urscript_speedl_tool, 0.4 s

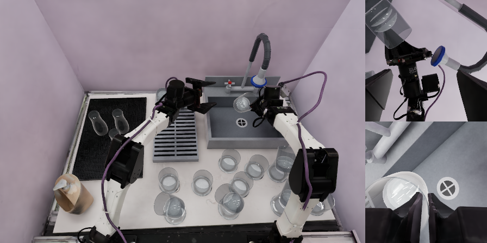R 335 775 631, 14 61 78, 71 49 -51, 6. L 131 688 625, 79 22 57, -10 -87 48, 85. Camera 934, 1 82 57, 100 -1 0

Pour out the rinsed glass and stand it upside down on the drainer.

speedl(in_tool([-0.054, -0.056, -0.051, 0.51, -0.25, 0.42]), a=5) # right
rq_move(255) # right
speedl(in_tool([-0.003, 0.002, 0.001, -0.01, -0.01, 0.00]), a=5) # left
rq_move(0) # left
